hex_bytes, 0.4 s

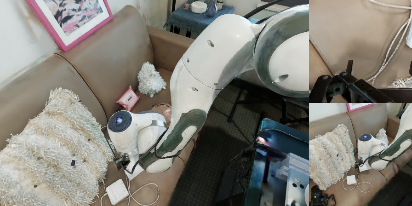R -90 746 236, 2 100 -1, -81 1 -59, 88. Camera 862, 0 80 60, 100 0 0

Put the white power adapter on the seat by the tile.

9139CF8E18077FA842000
